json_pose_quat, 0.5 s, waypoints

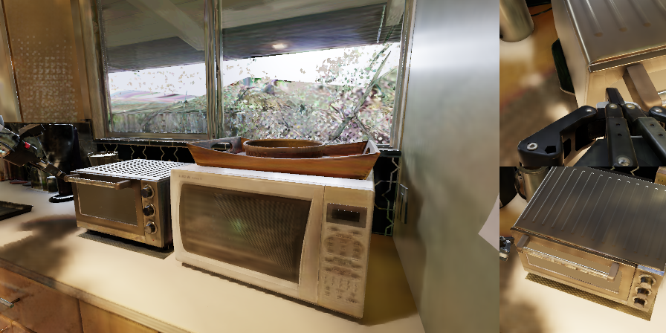R 457 386 245, 73 -11 -67, -16 -99 -1, 0. Camera 35 -614 439, 86 47 -19, 48 -88 0
{"arm": {"position": [0.457, 0.386, 0.245], "rotation": [0.028, 0.912, -0.073, 0.403], "gripper": 0.000}}

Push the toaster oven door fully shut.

{"arm": {"position": [0.471, 0.389, 0.240], "rotation": [0.029, 0.920, -0.067, 0.384]}}
